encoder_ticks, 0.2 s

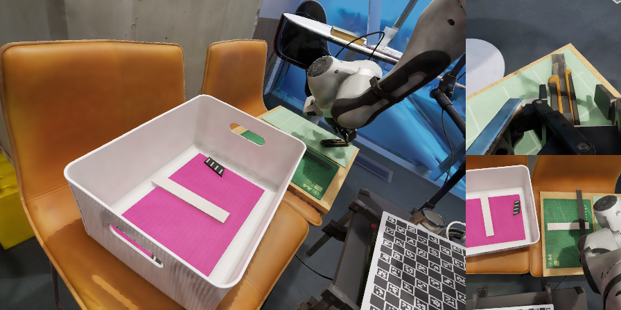R joints -14 56 -20 -91 -45 130 -50, 479 -466 70, -40 -64 -65, -85 52 1, 57. Camera 455 442 440, 33 -73 -60, -77 -57 27
1890,2689,1818,1011,1533,3531,1475,57

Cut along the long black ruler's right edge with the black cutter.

1888,2687,1817,997,1523,3560,1471,56
